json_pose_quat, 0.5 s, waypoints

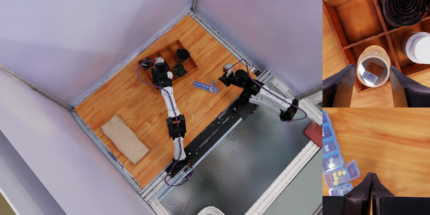R 212 -271 93, 84 12 -53, 14 -99 1, 0. L 485 29 124, 56 -31 -77, -49 -87 -1, 40. Camera 90 399 1467, 17 -17 -97, -68 -73 1
{"right": {"position": [0.212, -0.271, 0.093], "rotation": [0.031, -0.873, -0.064, -0.483], "gripper": 0.000}, "left": {"position": [0.485, 0.029, 0.124], "rotation": [0.085, 0.909, -0.241, 0.330], "gripper": 0.040}}

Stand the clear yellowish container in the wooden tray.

{"right": {"position": [0.212, -0.270, 0.093], "rotation": [0.031, -0.873, -0.065, -0.483]}, "left": {"position": [0.484, 0.034, 0.115], "rotation": [0.087, 0.906, -0.240, 0.337], "gripper": 0.026}}
